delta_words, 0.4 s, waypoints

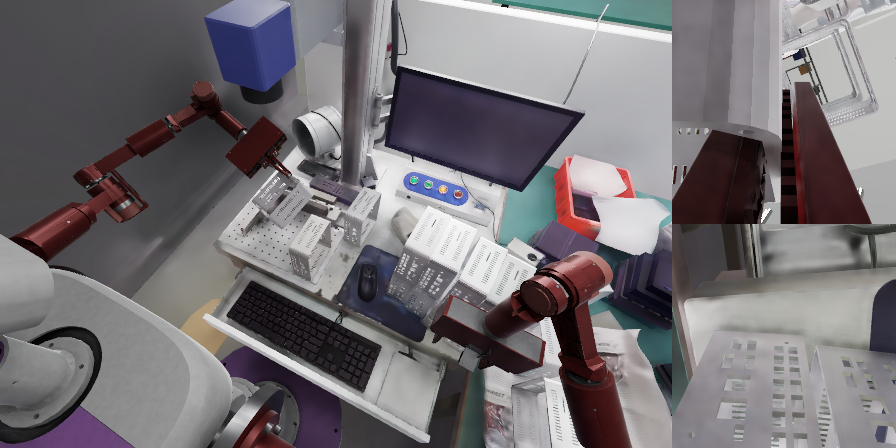R 260 662 147, -2 100 0, -87 -2 50, 92. L -141 603 609, 75 27 -60, 66 -37 65, 3. Camera 789, 0 81 58, 100 0 0

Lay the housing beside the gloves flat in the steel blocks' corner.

L left 8 down 51 away 4 tipnear 2 ccw 13 tipleft 25 close 3
